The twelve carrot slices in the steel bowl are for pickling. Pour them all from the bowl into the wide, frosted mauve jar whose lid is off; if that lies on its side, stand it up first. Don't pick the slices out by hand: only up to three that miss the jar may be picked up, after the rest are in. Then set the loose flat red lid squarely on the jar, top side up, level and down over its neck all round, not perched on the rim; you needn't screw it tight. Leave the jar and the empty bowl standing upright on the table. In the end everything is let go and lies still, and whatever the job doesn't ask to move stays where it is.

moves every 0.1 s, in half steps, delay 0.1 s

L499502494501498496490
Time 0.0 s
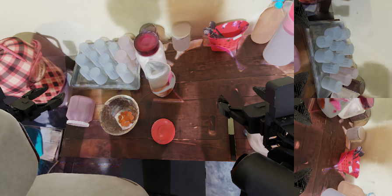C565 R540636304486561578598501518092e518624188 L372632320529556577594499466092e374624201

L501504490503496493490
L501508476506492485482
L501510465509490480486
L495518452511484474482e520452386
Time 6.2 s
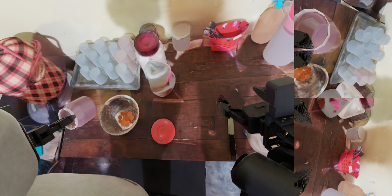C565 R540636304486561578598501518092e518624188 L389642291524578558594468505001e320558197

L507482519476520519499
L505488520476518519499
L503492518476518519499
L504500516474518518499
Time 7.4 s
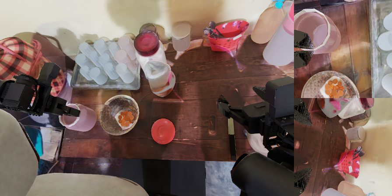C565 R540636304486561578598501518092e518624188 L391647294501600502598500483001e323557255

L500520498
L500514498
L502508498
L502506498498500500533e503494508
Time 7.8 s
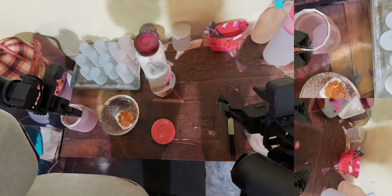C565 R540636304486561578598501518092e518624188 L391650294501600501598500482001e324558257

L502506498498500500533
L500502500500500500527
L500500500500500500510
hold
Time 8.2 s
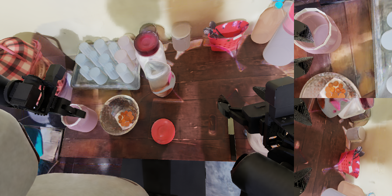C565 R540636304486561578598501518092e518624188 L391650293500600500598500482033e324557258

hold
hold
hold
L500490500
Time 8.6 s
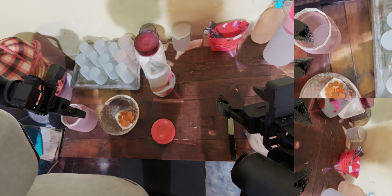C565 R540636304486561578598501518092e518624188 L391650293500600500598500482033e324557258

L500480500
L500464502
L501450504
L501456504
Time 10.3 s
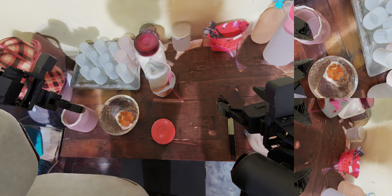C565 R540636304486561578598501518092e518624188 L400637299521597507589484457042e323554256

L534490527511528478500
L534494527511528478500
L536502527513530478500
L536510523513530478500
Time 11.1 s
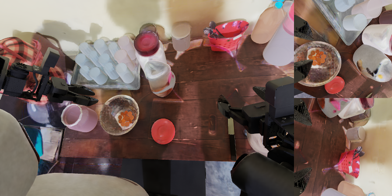C565 R540636304486561578598501518092e518624188 L415640310555584507555471421044e324556258

L521520509504518485500
L511514505501510494500
L508512503501508494500
L511510505503510493500
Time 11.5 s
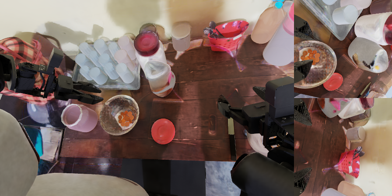C565 R540636304486561578598501518092e518624188 L419642312561579504544470416044e325558259

L509512505503508493500
L509510505503506493500
L507510503501506496500
L504508501
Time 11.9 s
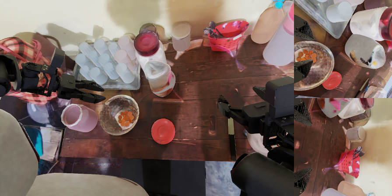C565 R540636304486561578598501518092e518624188 L420644313565576502538470413044e325559259

L507508503501504496500
L507508503501506494500
L504510499
L502506500
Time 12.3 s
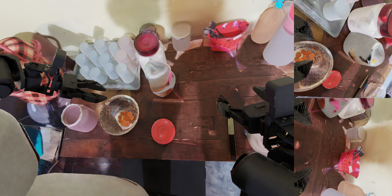C565 R540636304486561578598501518092e518624188 L422645314567574501535469411044e326560260

hold
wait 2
L503514504
L505526507
L507546509
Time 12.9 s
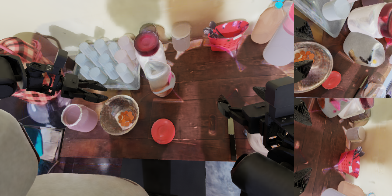C565 R540636304486561578598501518092e518624188 L422647314567574501535469411044e327561262

L510560513
L511558505
L510550497
L509542491
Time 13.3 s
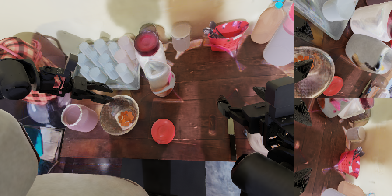C565 R540636304486561578598501518092e518624188 L425657316567574501535469411044e330564265

L506538487
L505530489
L503524492
L501512496502500500460
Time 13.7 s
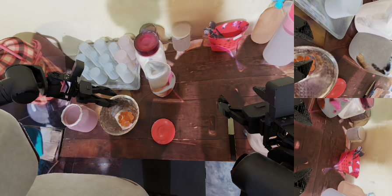C565 R540636304486561578598501518092e518624188 L426663314567574500535469411044e331567266

L500504498500502500460
L500500500500500500464
L500500502500500502484
L500500500500500500495
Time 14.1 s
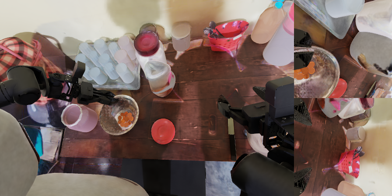C565 R540636304486561578598501518092e518624188 L426664314567574501535470411005e331567266

L502498500500500500495
L502498500500500500495
L500490500
L500482500
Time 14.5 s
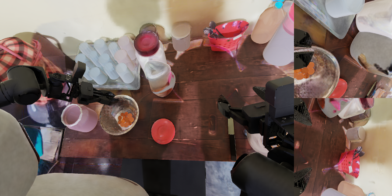C565 R540636304486561578598501518092e518624188 L426664313567574500534469411005e331567266

L499462504
L497446508504502499495
L489426520510506499495
L479416525512510500495
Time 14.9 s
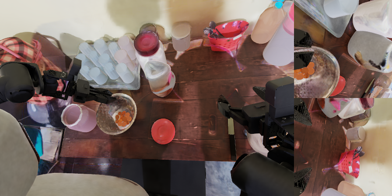C565 R540636304486561578598501518092e518624188 L425655314567574500532471410005e329563264

L465408537518514499495
L460404544522516499495
L456406547522516501495
L458404544522518501495
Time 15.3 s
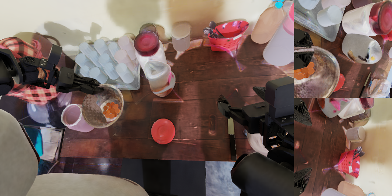C565 R540636304486561578598501518092e518624188 L417637320567575501521482404005e325558259

L454412547524518501495
L452420549526518498495
L448440550524518501495
L446456550524518501495
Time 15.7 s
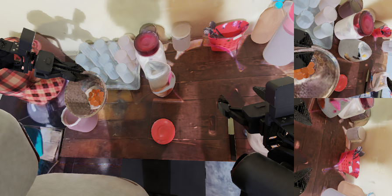C565 R540636304486561578598501518092e518624188 L407622329567575503506499400005e323555255

L467476535516510500495
L466488531514510500495
L464490531516514500495
L460496534516512502495
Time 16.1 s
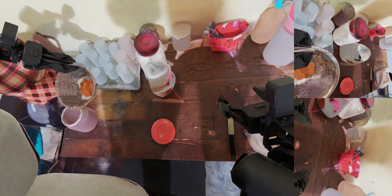C565 R540636304486561578598501518092e518624188 L400618336567574506496512401005e322554254

L476502517508506501495
L484500514506506501495
L484498514508508501495
L480498517508506501495
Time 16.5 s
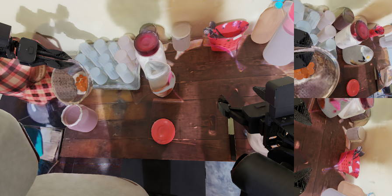C565 R540636304486561578598501518092e518624188 L396617339567574507490518402005e323555254

L484500514506504499495
L488500512504504499495
L489502508504504501495
L491500507
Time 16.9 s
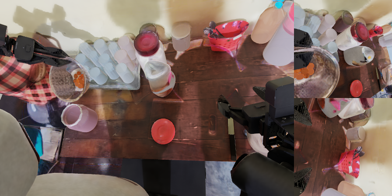C565 R540636304486561578598501518092e518624188 L393617342568573508487522403005e323555255

L491500507504504499495
L491500509504504499495
L491502507
L496502503
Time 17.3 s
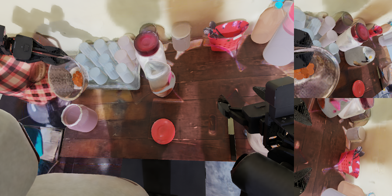C565 R540636304486561578598501518092e518624188 L392617343568573508486524404005e323555256

hold
hold
hold
L499498496506502499495
L497494492510502499495
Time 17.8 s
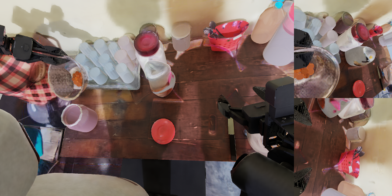C565 R540636304486561578598501518092e518624188 L392617343568573509485526405005e322555254

L493486481516500496495
L494480473523500495495
L490476461529500492495
L490474455533500491495
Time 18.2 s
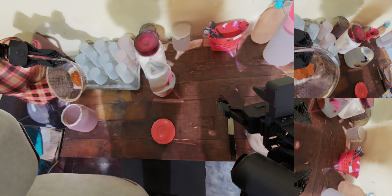C565 R540636304486561578598501518092e518624188 L391613338571568520485541410005e319556244

L487476449535500491495
L488478447535500491495
L488484447533500491495
L488486445533500491495
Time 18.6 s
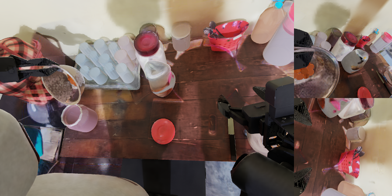C565 R540636304486561578598501518092e518624188 L389608328574556536488564424005e316557226

L486488443533500491495
L484492444531498490495
L487494447529498490495
L487494449529500492495
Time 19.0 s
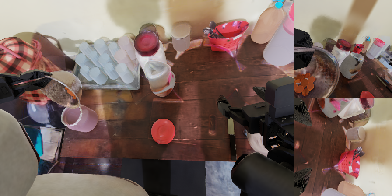C565 R540636304486561578598501518092e518624188 L386606318578542548492581442005e316558210

L489492453527500492495
L488490459525498492495e516526441
L491490463523498493495e517530447
L492488469523498493495
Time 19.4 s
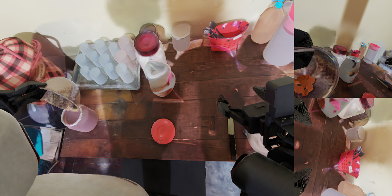C565 R540636304486561578598501518092e518624188 L384605309579529554496591458005e319561200

L492492473521498493495
L492494475519498493495
L493494477518498496495
L493494477518500496495
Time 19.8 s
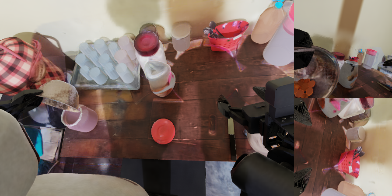C565 R540636304486561578598501518092e518624188 L383605303580518557499596471005e322566193

L491494479518500496495
L491496481515498494495
L493496481515498494495
L493498481516498496495
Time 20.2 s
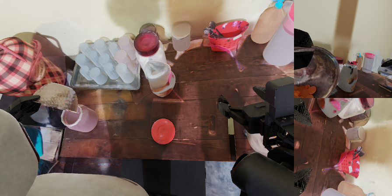C565 R540636304486561578598501518092e518624188 L382604298581510558501598482005e325571188

L492496483516498496495
L494496483515498494495
L494496483515498494495
L494498483516500496495
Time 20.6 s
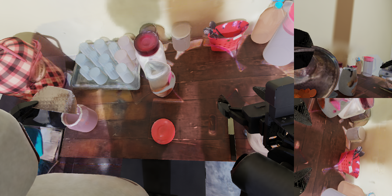C565 R540636304486561578598501518092e518624188 L381605293581502559504600492005e329577184

L491498481518500496495
L491498481517498494495
L493500481517498494495
L494500483516498496495
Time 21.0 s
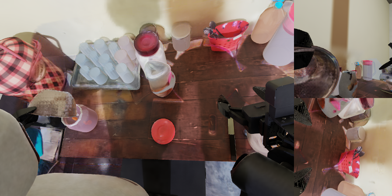C565 R540636304486561578598501518092e518624188 L380606289581493558506600504005e334584182

L494498489514498496495
L495496495508498497495
L497498496506498497495
L497498492508500497495
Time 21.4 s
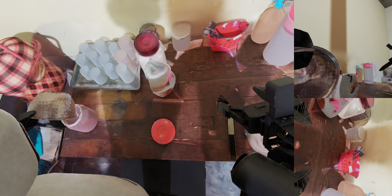C565 R540636304486561578598501518092e518624188 L379606287580488558507599510005e338588180

L497498490510500497495
L497498492508500497495
L497498494508498497495
L497498494508498497495
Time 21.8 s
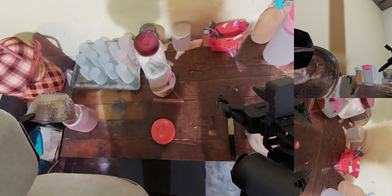C565 R540636304486561578598501518092e518624188 L379607285580484558509599515005e340591180

L497498496e500498498
Le494494501
hold
hold
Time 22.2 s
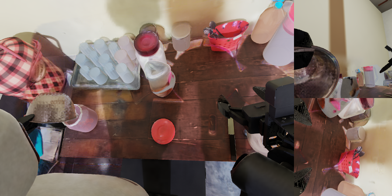C565 R540636304486561578598501518092e518624188 L378607284580482558509598517005e340591179

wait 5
L501498508496500501495
L504496514490500501495
L506490525482500504495
L509488535475502506495
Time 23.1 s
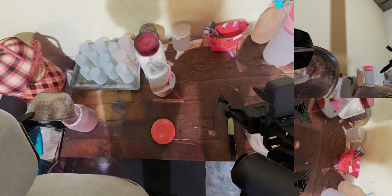C565 R540636304486561578598501518092e518624188 L379605287579487559509599510005e337586181

L512484545469502508495
L513486551465502511495
L515486550463502511495
L515490552463502509495
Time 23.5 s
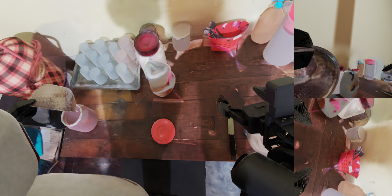C565 R540636304486561578598501518092e518624188 L381602298579506560504599486005e327573187

L517496552463504509495
L518500554463504511495
L518502556463502511495
L516502558465502509495
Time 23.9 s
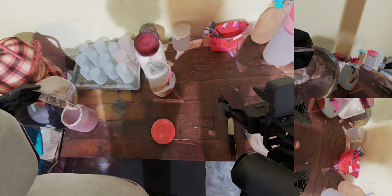C565 R540636304486561578598501518092e518624188 L384602310579527555498591459005e319562199

L520502554465502509495
L521504550465500507495
L531506536466496505495
L536510527466494503495
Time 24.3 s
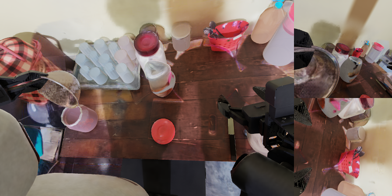C565 R540636304486561578598501518092e518624188 L387604320576544547495577436005e316558210

L545512516466492501495
L546514514467490499495
L550514509467490499495
L548514509465490499495
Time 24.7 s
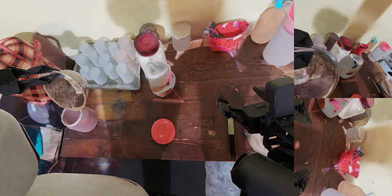C565 R540636304486561578598501518092e518624188 L395608324573555541502557418005e315557219

L549512507465490499495
L548512509467490499495
L549520505467490499495
L547530501468490501495
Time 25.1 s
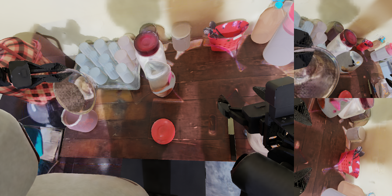C565 R540636304486561578598501518092e518624188 L404613325570564532511534407005e316556231

L544542494470490500495
L539550488471490498495
L525542490480494499495
L522548487480494499495
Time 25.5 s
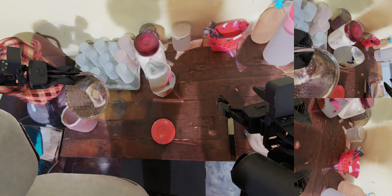C565 R540636304486561578598501518092e518624188 L412622323568569523518515403005e318556242

L526556484474490500495
L524554483476492499495
L524552484478494499495
L526560484474490500495
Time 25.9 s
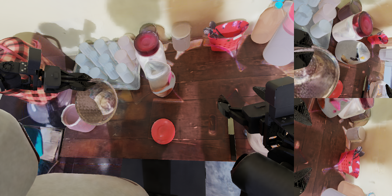C565 R540636304486561578598501518092e518624188 L417632320568572516524499403005e321557250

L524554483476492499495
L524554484478492499495
L524562486476490499495
L522554483478494499495
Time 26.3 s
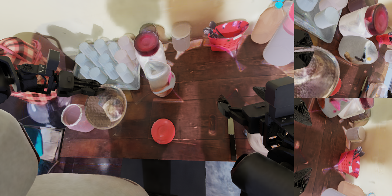C565 R540636304486561578598501518092e518624188 L422644316567573508531482407005e325559258

L516556488482494499495
L517564492484494498495
L511548490488496500495e518508528
L505540495494498501495e515506518
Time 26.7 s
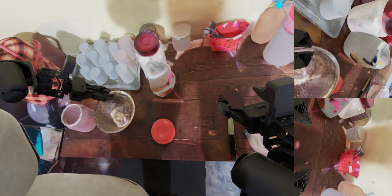C565 R540636304486561578598501518092e518624188 L425655313568574501534471410005e329563264

L503542504
L502538502
L500528498
L500512502
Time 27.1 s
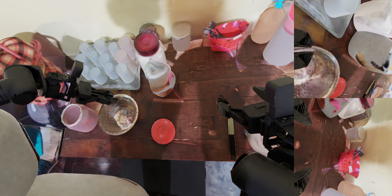C565 R540636304486561578598501518092e518624188 L426662314567574501534471411005e331564266

L500508502
L501502504500500498537
L501500504500500498537
L498500502500500500531
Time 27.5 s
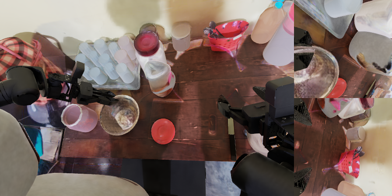C565 R540636304486561578598501518092e518624188 L426663314568574501534470411028e331565267

L500498500500500500513
hold
hold
hold
